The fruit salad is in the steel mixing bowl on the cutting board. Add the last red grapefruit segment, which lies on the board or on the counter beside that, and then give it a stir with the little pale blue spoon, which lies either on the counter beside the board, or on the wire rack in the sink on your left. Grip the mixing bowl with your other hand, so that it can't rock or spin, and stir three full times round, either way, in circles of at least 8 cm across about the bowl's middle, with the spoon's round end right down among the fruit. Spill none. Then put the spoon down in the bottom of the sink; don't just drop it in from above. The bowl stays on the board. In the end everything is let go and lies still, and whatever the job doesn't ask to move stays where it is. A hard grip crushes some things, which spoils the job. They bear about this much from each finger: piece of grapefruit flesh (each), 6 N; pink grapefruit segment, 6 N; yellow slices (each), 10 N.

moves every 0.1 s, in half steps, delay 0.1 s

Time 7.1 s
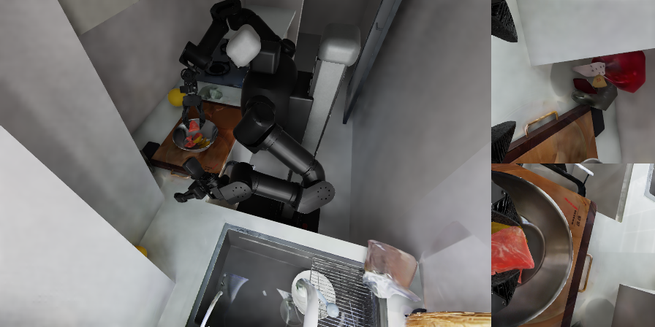C551 R436705471499585447400500501055e489605556 L434706388430558541551502586093e562668361

hold
R500510500
R499520498
R501542496
R501560498
R504562499
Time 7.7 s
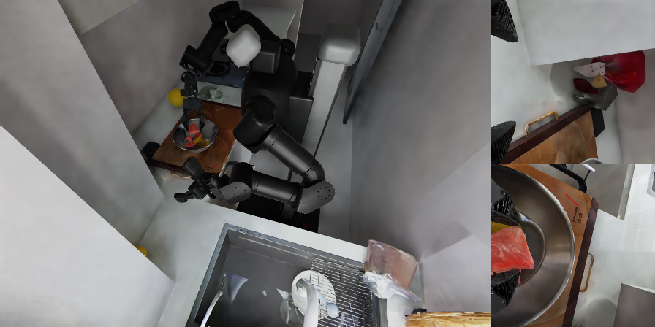C551 R436709470498585447400499501055e488607555 L434706388430558541551502586093e562668361

R504554501
R502540501
R502534501
R501524502
R502518501
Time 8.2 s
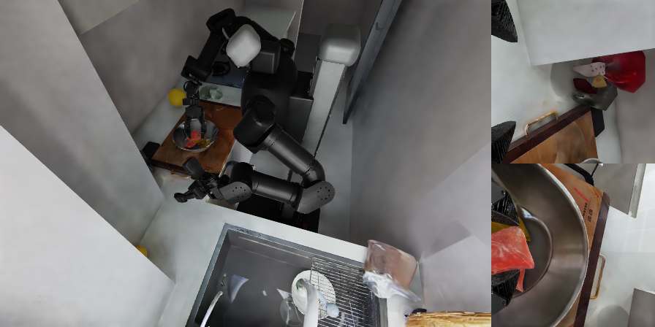C551 R436721469499585447400500501055e485614554 L434706388430558541551502586093e562668361

R501510502500502500516
R501504502500500500516
R501502502499500498512
hold
hold
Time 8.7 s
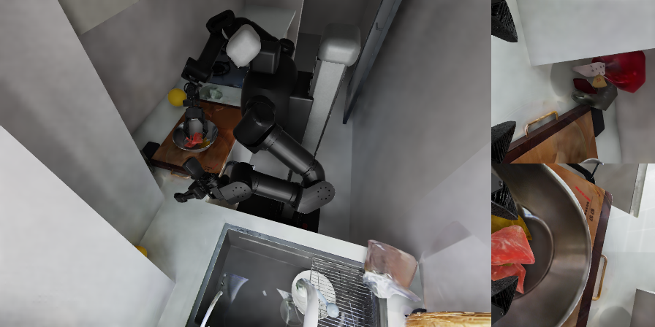C551 R436722469499585447400500502070e485615554 L434706388430558541551502586093e562668361

hold
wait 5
R499486504499508502500 L503504497494502493500
R500472506497516503500 L505508495490504486500
R496436516495532505493 L506506492479512475500
R493408520491544506493 L510510485470516464500e353510382
